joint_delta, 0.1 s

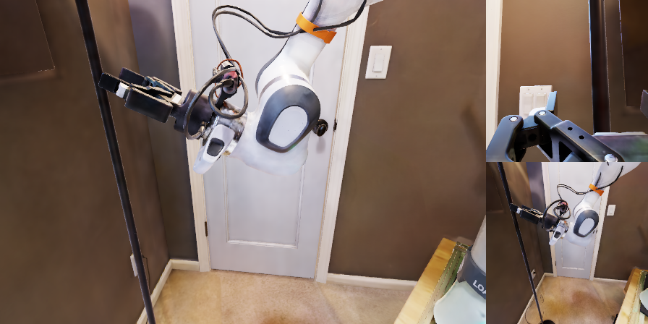R joints 19 3 2 -149 152 86 15, 512 333 1183, 53 70 48, 80 -60 0, 85. Camera 57 478 1224, 67 -62 -40, -68 -73 -1

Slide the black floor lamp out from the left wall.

R513559510568522519490472
